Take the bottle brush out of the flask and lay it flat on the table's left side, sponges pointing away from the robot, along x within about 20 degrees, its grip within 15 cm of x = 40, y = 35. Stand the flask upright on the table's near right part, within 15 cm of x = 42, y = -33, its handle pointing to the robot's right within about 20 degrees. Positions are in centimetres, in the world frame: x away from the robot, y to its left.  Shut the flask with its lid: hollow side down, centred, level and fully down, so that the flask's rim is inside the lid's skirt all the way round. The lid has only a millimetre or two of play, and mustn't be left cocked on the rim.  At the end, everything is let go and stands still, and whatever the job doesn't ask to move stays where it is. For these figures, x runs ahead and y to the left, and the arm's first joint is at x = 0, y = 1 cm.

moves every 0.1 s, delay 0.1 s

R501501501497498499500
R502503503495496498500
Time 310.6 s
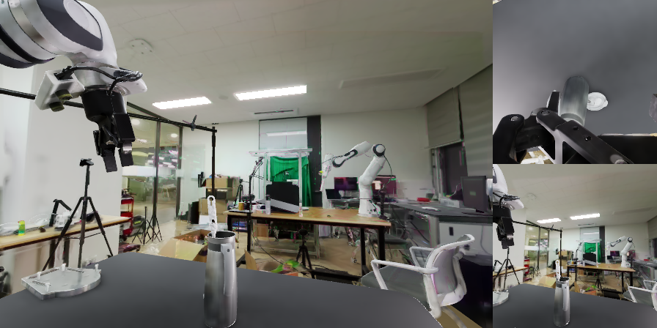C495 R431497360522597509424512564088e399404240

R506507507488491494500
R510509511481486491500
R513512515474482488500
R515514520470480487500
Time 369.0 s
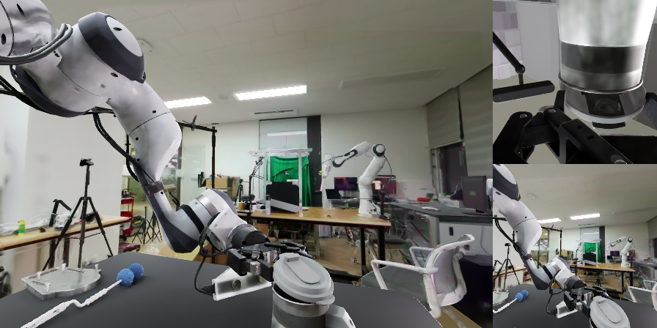C495 R520534329545496411589499545079e426449339

R499505499
R499504500
R500503500
R500503500
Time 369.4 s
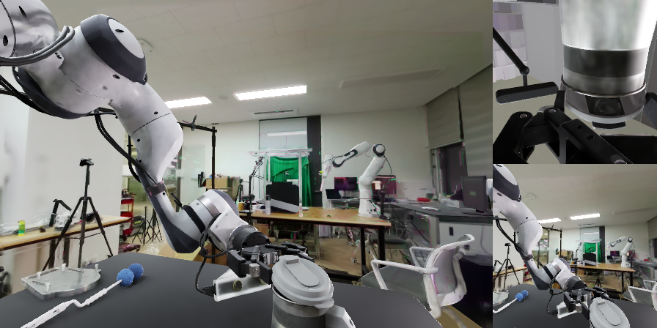C495 R520535328543497410590499543079e426450339

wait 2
R501499501
R501499501
R501499501
R501499500
R501499500
R501499501
R501499500
R501499500
R501499500
R501499500
R501499500
R501499500
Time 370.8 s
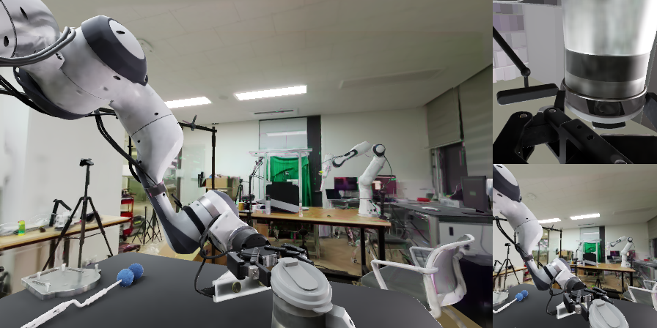C495 R520536328543497410590500543079e427451339

hold
R501500501
R500501502
R499503502
R499505503
R499506504
R498508504
R498509505
R498511506
R498512506
R497514506
R497515506
R497515506
R497516504
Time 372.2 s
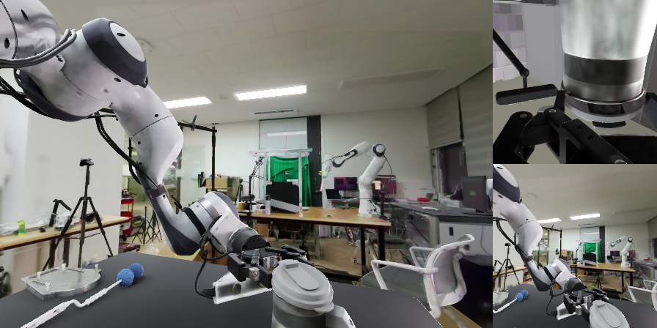C495 R520537329543497410590500543079e427451340

R498516503
R498515503
R498514503
R498513503
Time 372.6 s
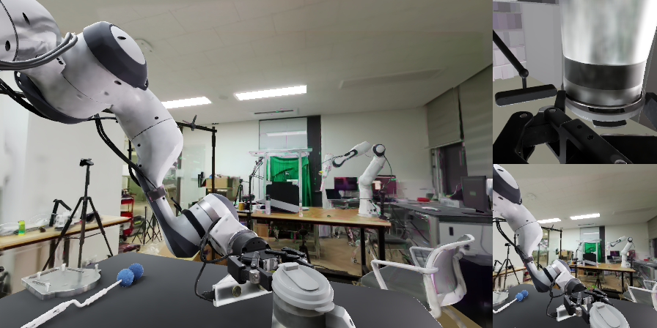C495 R520538329543496410590500543078e426453340

R497513503
R497513503
R497512502
R498510501
R499507500
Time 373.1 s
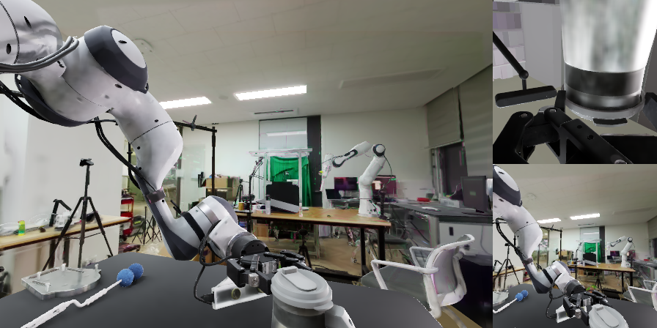C495 R520539330544496410590500544078e426454340

R499506499
R498506499
R498506498
R498506498502501500514
R498506498502501500510
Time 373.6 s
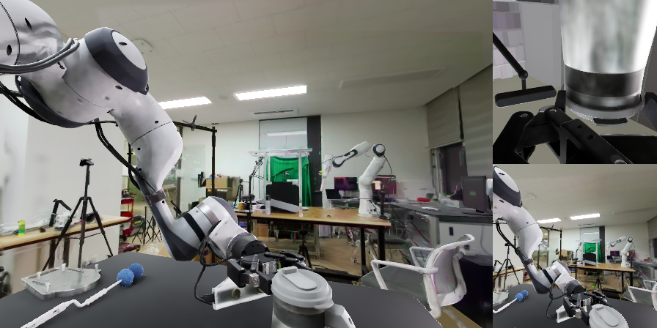C495 R520539330544496410590500544078e426454341

R498506498502501500510
R499503498501501500505
R500497497
R501494497
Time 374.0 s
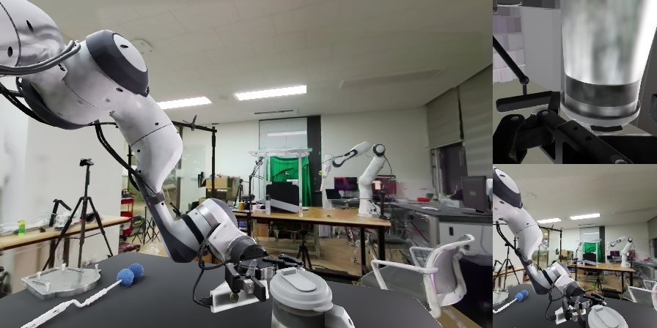C495 R519542330544498410590501544088e427455341

R501493497
R500493498
R499493499
R499494500
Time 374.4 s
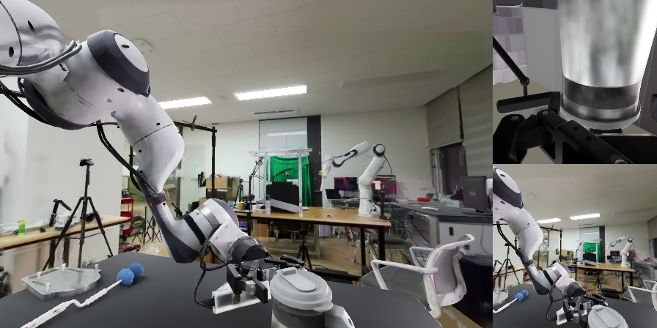C495 R520542329543498410590500543088e427455341

R498494500
R496492505
R493491511
R490492519
R487493524
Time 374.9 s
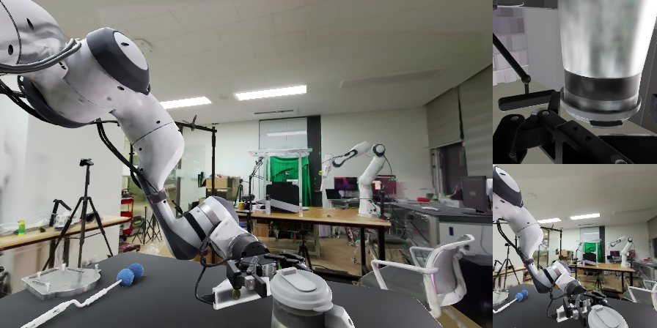C495 R519540331543498410591499543088e427454341

R486495525
R489498518
R490500515
R491502512
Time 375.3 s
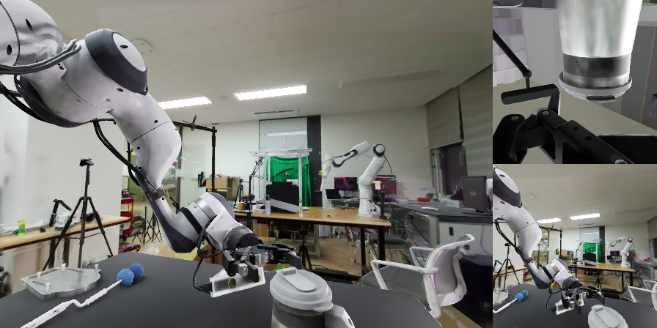C495 R516538337544498410590497544088e426454341

R492502511498501502500
R492503511498501502500
R492503512497500502500
R492504512497500503500
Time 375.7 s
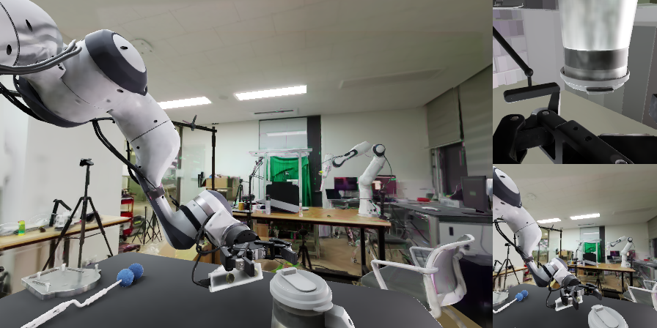C495 R515537340543499410590496543088e426455341

R492504512497500503500
R494505509497500503500
R495506507497500502500
R496506504497500502500
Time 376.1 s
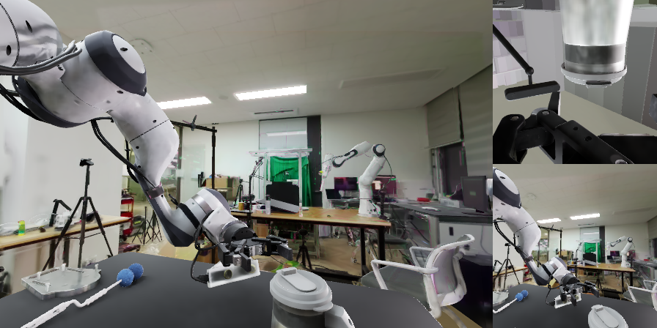C495 R514536342543499410590496543088e425455341

R497507503496500502500
R497507502496500502500
R497506503497500502500
R497505503497500502500
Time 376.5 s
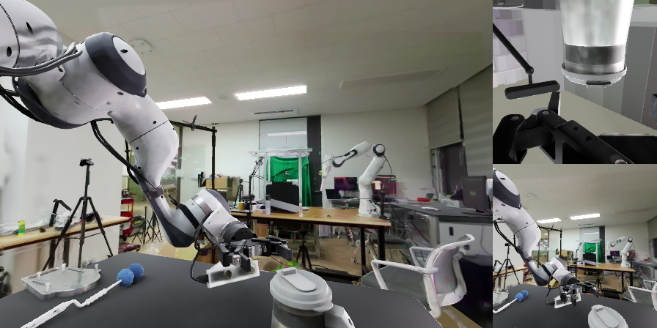C495 R513537342543499410590497543088e425456341

R498503502
hold
hold
R502498500
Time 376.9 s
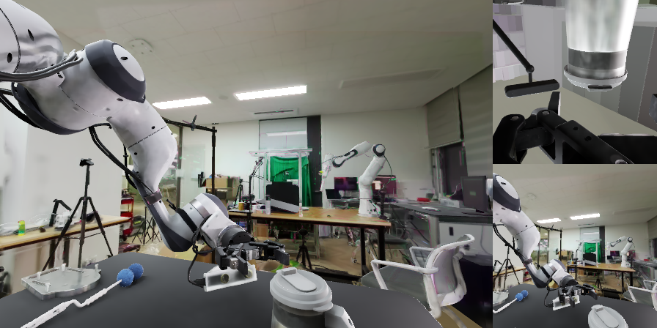C495 R512538343544497410590500544088e424458342

R502498499
hold
hold
hold
